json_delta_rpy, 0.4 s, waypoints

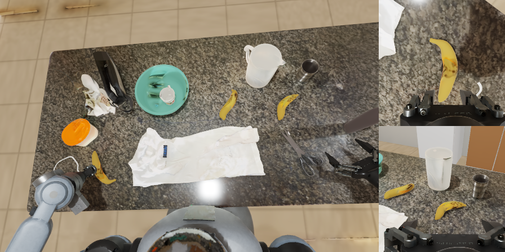R 303 -443 241, 76 31 -57, 39 -92 1, 103. L 235 455 115, 29 19 -94, -55 83 0, 43. Camera 156 -35 1020, 27 9 -96, 1 -100 -10

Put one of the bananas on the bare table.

{"left": {"position": {"x": 1.6, "y": 13.0, "z": -70.7}, "rotation": {"roll": -0.4, "pitch": 0.5, "yaw": -7.2}, "grip": 0.41}}
